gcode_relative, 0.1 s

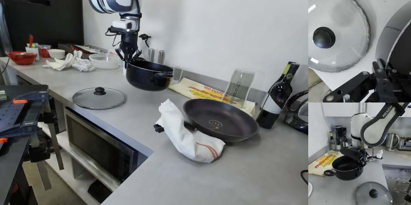R 530 206 168, -1 -2 -100, 100 -5 -1, 4. Camera 309 -514 352, 44 79 -43, 90 -42 13

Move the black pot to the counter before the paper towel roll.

G91 G1 X-6.2 Y4.9 Z0.0 A0.0 B0.1 C4.0 S0.0
